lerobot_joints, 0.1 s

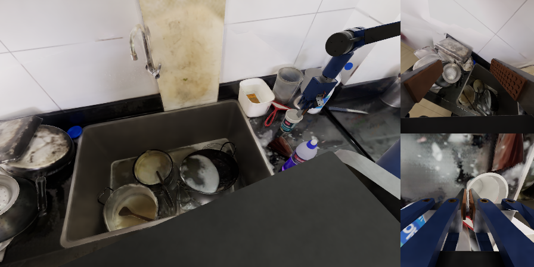R joints -34 -3 -102 -69 -50 18, 364 -633 102, 0 9 -100, 16 98 9, 4. L joints -96 -74 -146 105 -129 152, 328 520 484, 80 -2 -60, 28 -88 40, 75. Torso joints 238. Base. Head -21 55. Camera 17 -23 730, 54 -21 -81, -38 -93 -1
{"right_j1.pos": -33.8, "right_j2.pos": -3.2, "right_j3.pos": -101.7, "right_j4.pos": -68.9, "right_j5.pos": -49.9, "right_j6.pos": 17.5, "right_grip.pos": 5, "left_j1.pos": -96.3, "left_j2.pos": -73.8, "left_j3.pos": -146.2, "left_j4.pos": 104.9, "left_j5.pos": -128.7, "left_j6.pos": 151.7, "left_grip.pos": 100, "t1.pos": 238.0, "forward.pos": 0.0, "left.pos": 0.0, "turn_left.pos": 0.0, "pan.pos": -21.0, "tilt.pos": 55.1}

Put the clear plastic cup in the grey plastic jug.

{"right_j1.pos": -32.4, "right_j2.pos": -4.6, "right_j3.pos": -102.6, "right_j4.pos": -68.9, "right_j5.pos": -51.4, "right_j6.pos": 17.5, "right_grip.pos": 0, "left_j1.pos": -96.3, "left_j2.pos": -73.8, "left_j3.pos": -146.2, "left_j4.pos": 104.9, "left_j5.pos": -128.7, "left_j6.pos": 151.7, "left_grip.pos": 100, "t1.pos": 238.0, "forward.pos": 0.0, "left.pos": 0.0, "turn_left.pos": 0.0, "pan.pos": -20.9, "tilt.pos": 55.0}
